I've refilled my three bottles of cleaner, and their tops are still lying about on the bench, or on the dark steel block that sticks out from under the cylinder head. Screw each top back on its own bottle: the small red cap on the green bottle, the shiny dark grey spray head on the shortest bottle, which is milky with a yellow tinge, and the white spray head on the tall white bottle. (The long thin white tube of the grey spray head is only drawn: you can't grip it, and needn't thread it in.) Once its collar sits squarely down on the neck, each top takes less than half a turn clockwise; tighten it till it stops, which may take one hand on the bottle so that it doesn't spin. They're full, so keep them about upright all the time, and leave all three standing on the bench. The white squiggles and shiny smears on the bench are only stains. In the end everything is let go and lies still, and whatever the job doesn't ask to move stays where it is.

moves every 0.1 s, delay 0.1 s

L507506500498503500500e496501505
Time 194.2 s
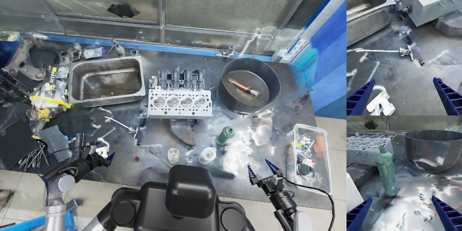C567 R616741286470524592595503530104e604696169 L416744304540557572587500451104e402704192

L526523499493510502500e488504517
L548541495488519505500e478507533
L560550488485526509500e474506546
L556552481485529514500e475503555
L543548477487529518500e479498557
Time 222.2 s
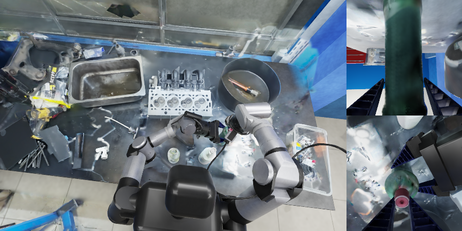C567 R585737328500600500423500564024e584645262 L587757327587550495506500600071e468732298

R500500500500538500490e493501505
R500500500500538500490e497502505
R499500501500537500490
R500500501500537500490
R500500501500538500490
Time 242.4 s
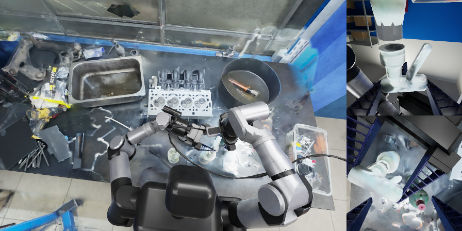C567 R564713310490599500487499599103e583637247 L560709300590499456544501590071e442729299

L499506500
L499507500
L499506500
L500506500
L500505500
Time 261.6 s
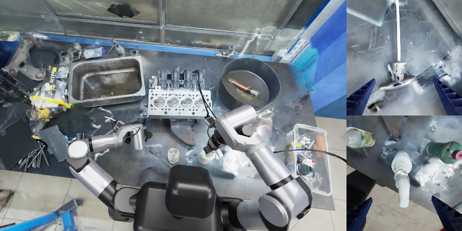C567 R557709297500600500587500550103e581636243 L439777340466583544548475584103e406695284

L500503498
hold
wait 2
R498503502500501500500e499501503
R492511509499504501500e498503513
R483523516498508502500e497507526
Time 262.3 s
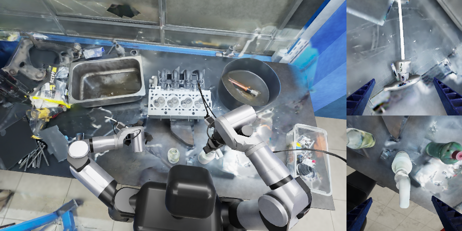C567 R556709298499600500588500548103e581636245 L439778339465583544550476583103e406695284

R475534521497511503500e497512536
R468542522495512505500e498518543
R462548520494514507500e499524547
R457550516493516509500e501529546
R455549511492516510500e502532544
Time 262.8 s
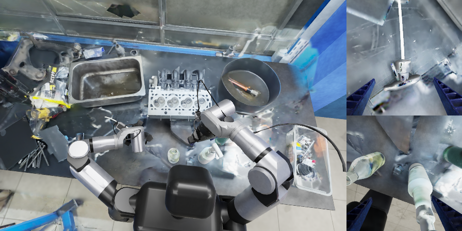C567 R539729308490599494596512526103e579644263 L439778339465583544550476583103e406695284

R457544507491515510500e502534539
R461536504491514509500e502532532
R469526502493512508500e503526523
R482515501496507505500e503516513
R494506500498502502500e501507505
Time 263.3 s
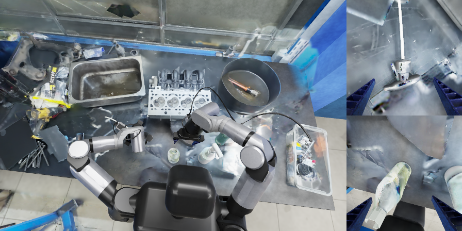C567 R519747310472595485596528498103e579658279 L439778339465583544550476583103e406695284

R499502500
hold
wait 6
R500503497495505501500e501505504
R498509490481518504500e507519511
R496514486466533507500e514537519
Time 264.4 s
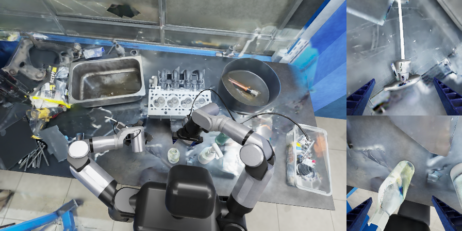C567 R518749308468592479595530488103e580663282 L439778339465583544550476583103e406695284

R496515488457540508500e519549520
R498512494455539508500e520552516
R500508501462532507500e517546510
R502506504476520505500e511530505
R502502503491508502500e504513502
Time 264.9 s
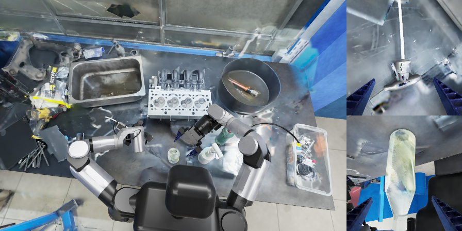C567 R516754304436560452562503422103e588683290 L439778339465583544550476583103e406695284

hold
hold
hold
hold
L498505502500500500465
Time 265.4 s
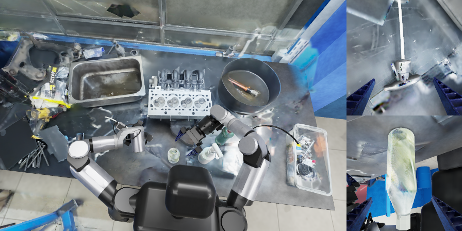C567 R516754304434557452559500419103e589686290 L439778339465583544550476583103e406696284

L496510505500501499465
L494512506499501500479
L492512507
L495510506
L495510505
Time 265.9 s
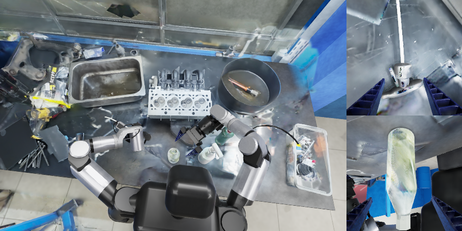C567 R516754304434558452559500419103e589686290 L438783341467583544552477582069e405697284

L495511507
L495508505
L495507504
L496508505
L495509505
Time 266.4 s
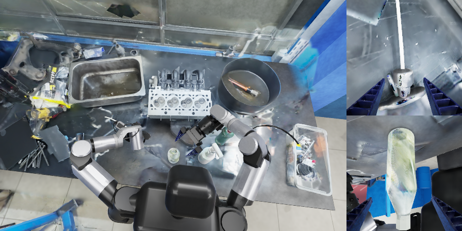C567 R516754304434558452559500419103e589686290 L436788343467583544552477582069e406699284

L497504504500500500460
L498501501500500500460
L499499501501500500460
L498499501501499500465
L499500500500499500466
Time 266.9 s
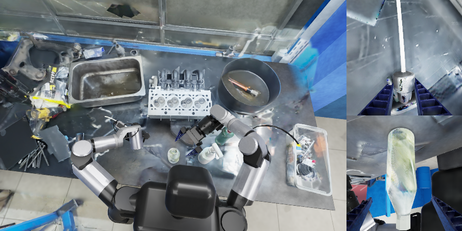C567 R516754304434558452559500419103e589686290 L435790344467583545552476582035e406700284

L499500500500500500466
L499499501500500500466
L499493501
L500488500
L501483502
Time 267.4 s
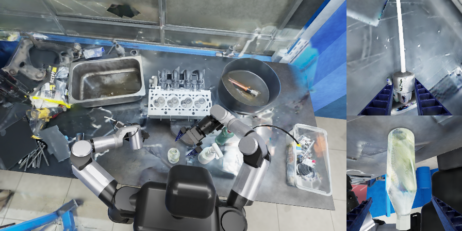C567 R516754304434558452559500419103e589686290 L434789344467583544551477583035e405700284

L502484501
L501483502
L501484502
L501490502
L502496501
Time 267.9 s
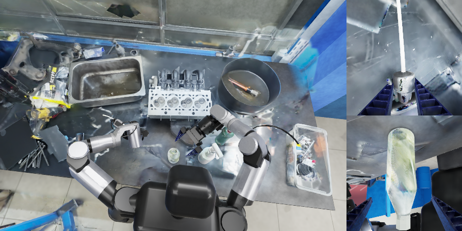C567 R516754304434558452559500419103e589686290 L434782344467583544551477583035e404696283

L501498500
L501498501
L501498501
L501498501
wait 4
L502500500e501501501
L506499499498500499490e502502503
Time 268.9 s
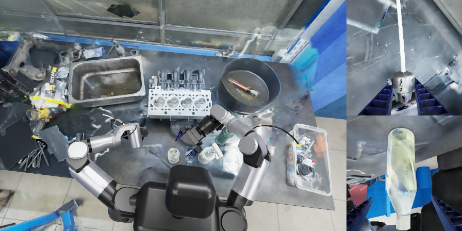C567 R516754304434558452559500419103e589686290 L435781344467583545551476583035e405696283

L514498496495500497490e505503505
L519496495492499495490e507504507
L526493493490499494490e509506509
L534490490488500492490e510507510
L542488485486502489490e511507510
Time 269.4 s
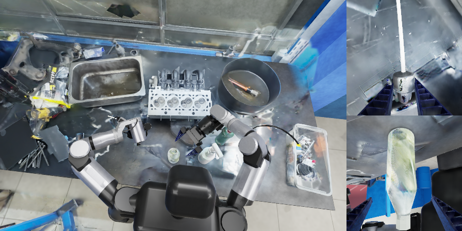C567 R516754304434558452559500419103e589686290 L443779342472590535550483585035e407697285

L546483481485504486490e510508509
L551477476483506484490e511509509
L554471472482508482490e512509510
L555464469482511479490e512509509
L551458467483512478490e511510508
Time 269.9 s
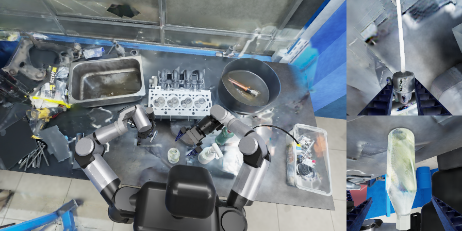C567 R516754304434558452559500419103e589686290 L473766328506600503558494581035e414702291

L546453467484513478490e512510507
L539451467486515478490e511509507
L531451471488514478490e509508505
L522455475490513480490e508507504
L515462480492511484490e507506503
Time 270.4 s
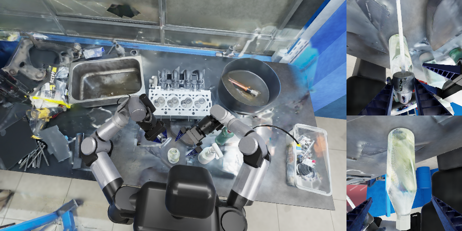C567 R516754304434558452559500419103e589686290 L494740311542587473575485565035e419706295

L509472485494508488490e505505503
L505483492496504493490e503504501
L502495498498501497490e501502500
hold
hold
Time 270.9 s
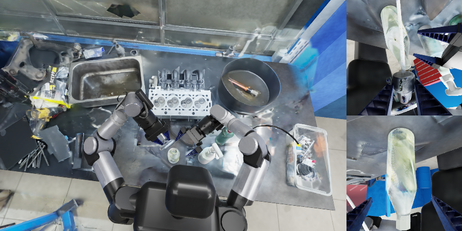C567 R516754304434558452559500419103e589686290 L498729305551577462578476557035e421709296

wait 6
L508503490488500496490e503512500
L524507472463499488490e512541499
L533507467445496483490e518563494
L524504481454495486490e514554490
L509502496480497494490e506524494
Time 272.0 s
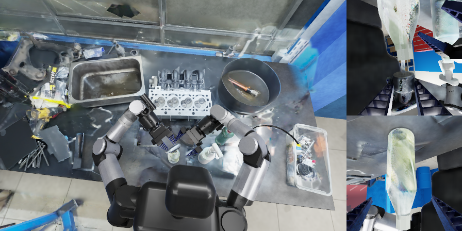C567 R516754304434558452559500419103e589686290 L508731296565536433573495568035e425723295

L502500500496499499490
hold
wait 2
L500503501502500501490
L499506501503500501490
L499506501504501502490
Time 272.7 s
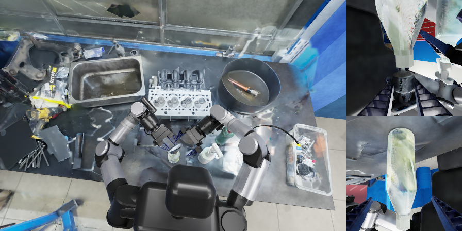C567 R516754304434558452559500419103e589686290 L509732296567528431572500570035e426728294

L500506500e495490502
L500505499e494489502
L500507500
L500505500
L500504501
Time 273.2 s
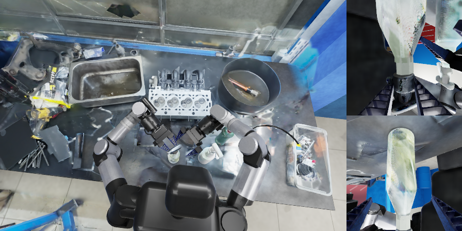C567 R516754304434558452559500419103e589686290 L509735296566531431572499569035e425725294

L500505500
L500505499e496493500
L500505500e495492501
L500504500
L500503500
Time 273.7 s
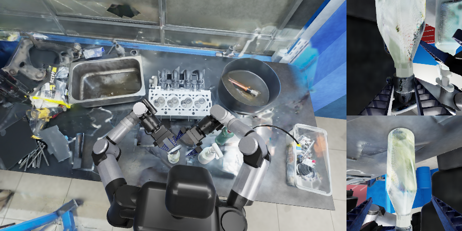C567 R516754304434558452559500419103e589686290 L509737296566531431572499569035e424724294

L500503500
L500504500
L500505500e497494500
L500505500e497493501
L499504501
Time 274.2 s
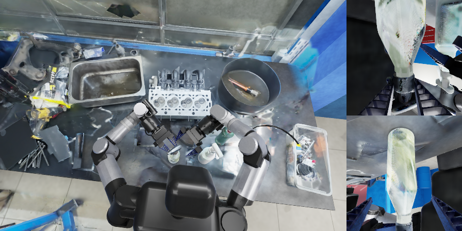C567 R516754304434558452559500419103e589686290 L509739296566530431572499569035e424723294

L500503500
hold
hold
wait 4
L500500500500500500540
L500500500500500500540
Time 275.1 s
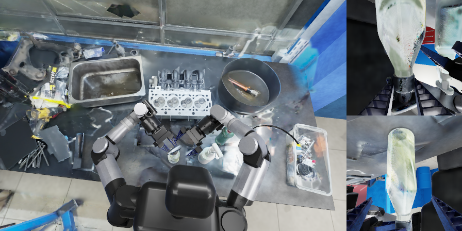C567 R516754304434558452559500419103e589686290 L509740296566531431572499569038e423722294

L500500500500500500540
L500500500500500500540
L500500500500500500528
L500500500500500500513
hold
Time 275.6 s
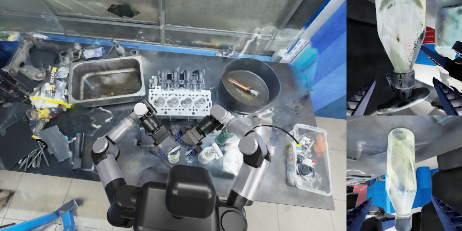C567 R516754304434558452559500419103e589686290 L509740296566531431572499569102e423722294

hold
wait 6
R492506496e497503502
R477519487e494506504
R466528476e491509506
R473523476e492508505
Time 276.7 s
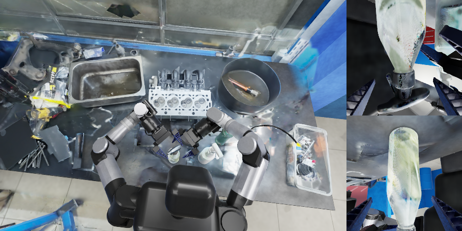C567 R512757303434558453558501419103e588686290 L509740296566531431572499569103e423722294

R488509487e496505503
R497502497
hold
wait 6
L498499502499498500500e496501498
L493494507496492500500e487502492
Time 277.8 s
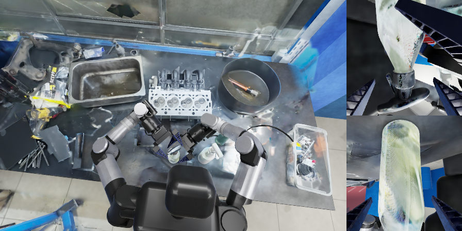C567 R505763297434558452559500419103e586688291 L509740296566531432572499569103e422722293

L486487514491486501500e475503484
L477482519487480502500e466501477
L470478522485476504500e458498469
L464476522483474506500e456492462
L461473520481474507500e456485458
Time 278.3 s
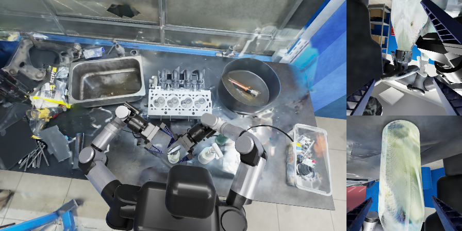C567 R505763297434558452559500419103e586688291 L498731305585521452544520587103e408721282

L461473515480475508500e460477456
L467473509480477510500e466469457
L475476503480480511500e474462461
L485480498480484511500e482459468
L495486494480487511500e490459476
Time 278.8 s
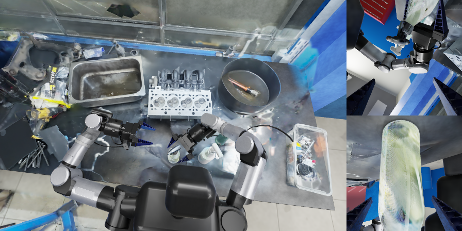C567 R505763297434558452559500419103e586688291 L481717311596524483500558582103e391707261

L502490492482491510500e496462483
L507495490485494509500e500468490
L508498492489496507500e501476494
L506500494493498504500e501486497
L502500497497499502500e501495498
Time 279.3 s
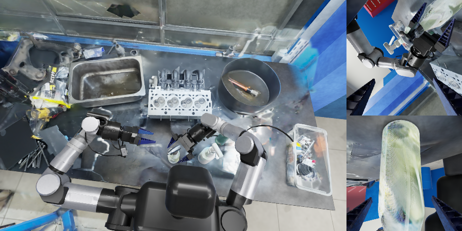C567 R505763297434558452559500419103e586688291 L483713307594534489480577561103e389691253

hold
hold
hold
hold
L500500500500500501500e501497500
L499500501500500506500e503489501
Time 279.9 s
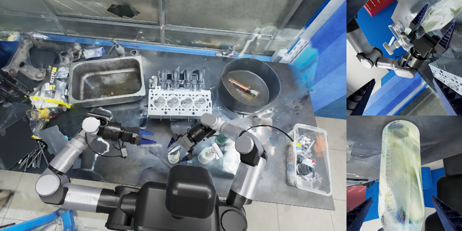C567 R505763297434558452559500419103e586688291 L483713307593535489478577560103e390688253

L498499502499499512500e506478501
L497497503500499517500e510467502
L499496503500498521500e515460503
L502498502500497524500e521458505
L505496502501498526500e528454506
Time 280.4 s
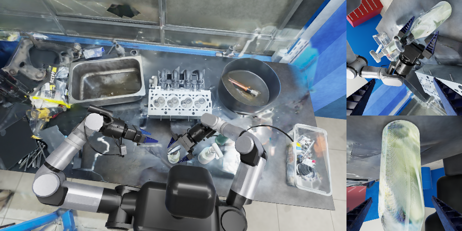C567 R505763297434558452559500419103e586688291 L483713308580560490455570556103e396674255

L509498500501498528500e536452509
L516500498502498528500e543455510
L520502496503498528500e548459511
L524505493504499527500e552465512
L528509489504500524500e553472512
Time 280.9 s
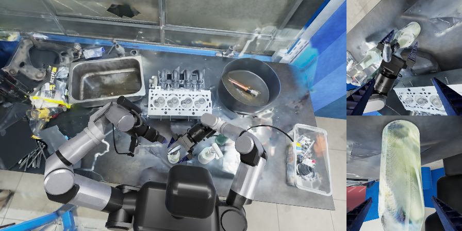C567 R505763297434558452559500419103e586688291 L489714307544589493425541552103e414652260

L529512486504500521500e552479512
L528513485504501518500e549486511
L526513484503502515500e545491510
L521513485502502512500e537495508
L516510488502502508500e527498505
